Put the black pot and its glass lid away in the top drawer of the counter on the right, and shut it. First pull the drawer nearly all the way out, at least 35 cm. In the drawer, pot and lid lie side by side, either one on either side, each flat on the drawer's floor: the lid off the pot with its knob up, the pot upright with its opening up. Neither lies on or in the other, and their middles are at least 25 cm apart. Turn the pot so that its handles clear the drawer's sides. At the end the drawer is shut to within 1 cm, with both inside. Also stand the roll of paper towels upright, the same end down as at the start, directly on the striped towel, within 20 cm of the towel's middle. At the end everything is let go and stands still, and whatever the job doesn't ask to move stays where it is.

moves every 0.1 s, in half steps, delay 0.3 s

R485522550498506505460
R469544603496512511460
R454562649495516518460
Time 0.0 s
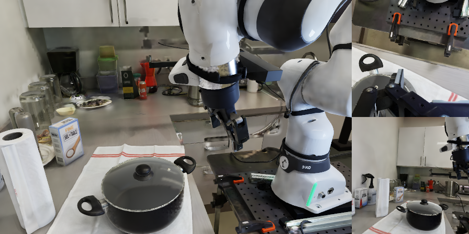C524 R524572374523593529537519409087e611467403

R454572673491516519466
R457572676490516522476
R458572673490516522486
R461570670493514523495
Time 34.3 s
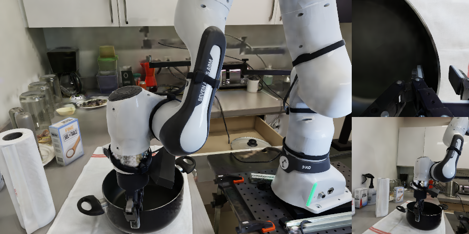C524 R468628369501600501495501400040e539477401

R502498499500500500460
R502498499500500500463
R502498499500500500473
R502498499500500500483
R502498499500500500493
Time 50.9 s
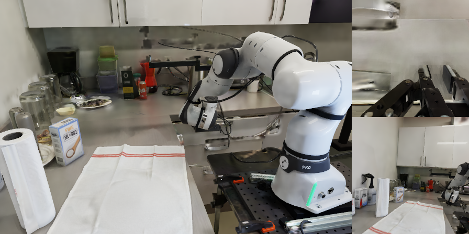C524 R530670586491579560401500485024e556548474

R503524516
R503524512
R504524509
R503524507
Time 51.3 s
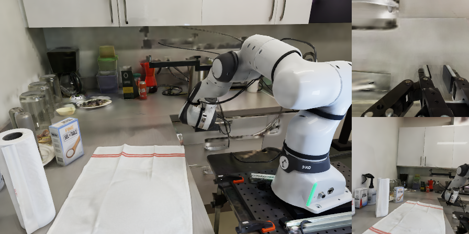C524 R530670588491578561401500485024e555551474

R503520507
R502512505
R501504506
R500496504
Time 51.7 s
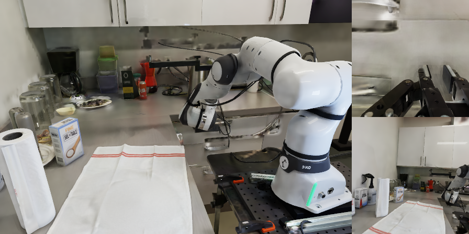C524 R530672589491578562401500485024e555553473

R500494504
R501492502
R501492502
R500492500
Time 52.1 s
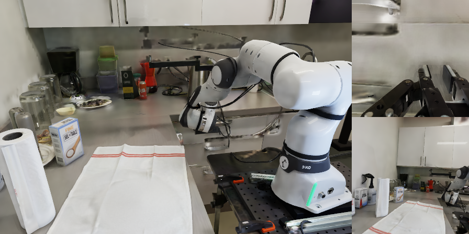C524 R530674589491578562401501485024e555556473

R500494500
R500494500
R500494500
R500494500
R501494506
R499494512
R499494512
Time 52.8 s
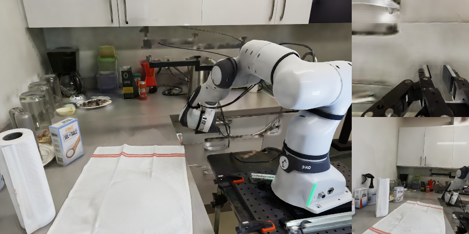C524 R530673590491578562401500486024e555556473

R500496509
R500498504
hold
R502504499
R502504499
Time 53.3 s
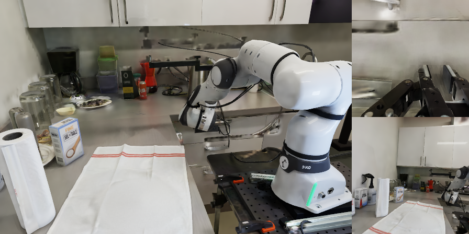C524 R530672591491578562401501485024e555556473

R502504499
R502504499
R502504499
R502504499
R502504499
R502504499
R502504499
R499490444493494499526
R498474387486490498526
R498460332478484494523
R497446294473478492514
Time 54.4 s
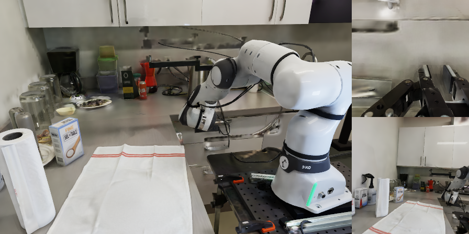C524 R530672591491578562401500486026e555553473

R492432272469472490505
R491432251464468487500
R489434236462462484500
R485432233463458481500
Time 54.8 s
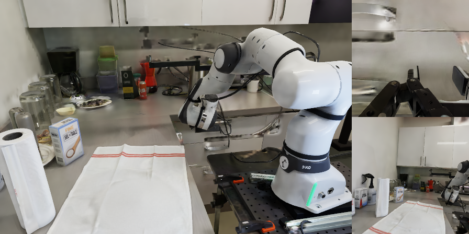C524 R527665576489581558402499482049e557537474

R471416251466452482500
R458400271468450481500
R445388290470446482500
R442382303472446482500
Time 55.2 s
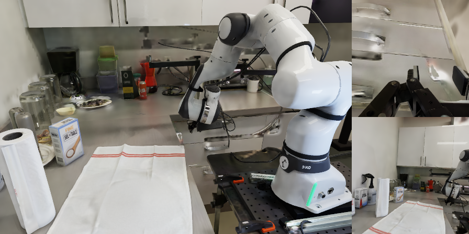C524 R523657546486589543406501467050e557514467

R438382313475448483500
R434386319479450483500
R427390329483454486500
R421396336485456487500
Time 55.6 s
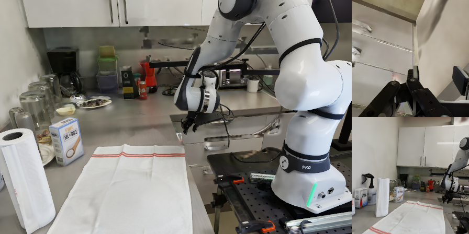C524 R510642521484595526416501446050e552494452

R416400345486462489500
R414404354488466488500
R409408363491468489500
R404410372493470490500
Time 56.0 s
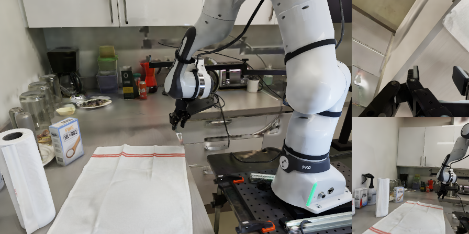C524 R494626499485598516430501429050e549480432

R399414380494472492500
R391416391496474491500
R386418399499476492500
R381418404500476491500
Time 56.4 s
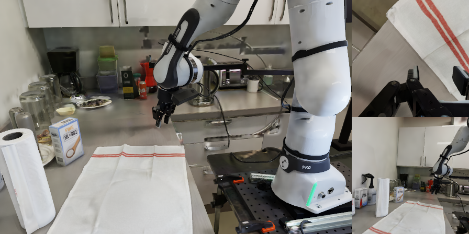C524 R479613482486599510440499420050e552473420

R379422403500476491500
R378424401500476491500
R379424398501476493500
R381428397503476492500
